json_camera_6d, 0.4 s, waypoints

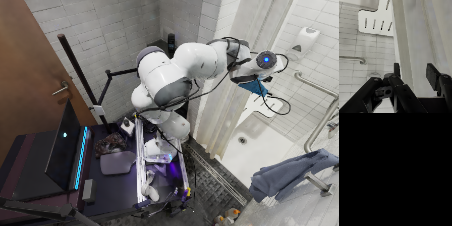R 488 -198 909, 38 0 93, -81 -48 33, 44. Camera 986, 0 -63 -78
{"arm": {"position": [0.488, -0.198, 0.909], "rotation": [-0.443, 0.878, 0.180, -0.812, -0.478, 0.333], "gripper": 0.044}}

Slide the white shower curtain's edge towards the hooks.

{"arm": {"position": [0.531, -0.239, 0.937], "rotation": [-0.370, 0.905, 0.212, -0.844, -0.422, 0.331], "gripper": 0.045}}
